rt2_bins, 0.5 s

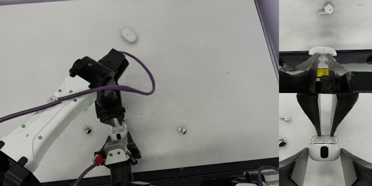R 195 43 99, 97 7 -24, 10 -99 12, 54. L 245 45 99, -15 -11 -98, 10 -99 9, 16. Camera 135 -11 771, 27 -3 -96, -11 -99 0

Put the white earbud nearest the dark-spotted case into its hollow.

0 128 128 128 128 128 128 218 137 141 149 130 128 101 208
